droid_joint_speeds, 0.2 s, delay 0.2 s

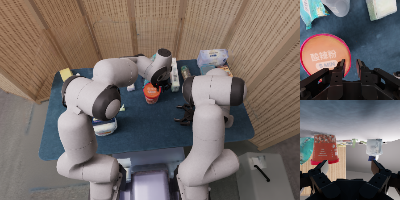R joints 17 32 -39 -149 88 81 -40, 366 -170 85, 25 95 -19, -97 26 1, 85. L joints -7 22 -26 -114 13 131 -70, 505 -70 147, -3 2 -100, -27 -96 -1, 24. Camera -119 -16 1117, 49 1 -87, 1 -100 -1

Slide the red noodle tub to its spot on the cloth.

[0.00, 0.00, 0.00, 0.00, 0.00, 0.00, 0.00, 0.00, 0.01, 0.00, -0.01, 0.02, -0.02, -0.04, 0.02, 0.72]
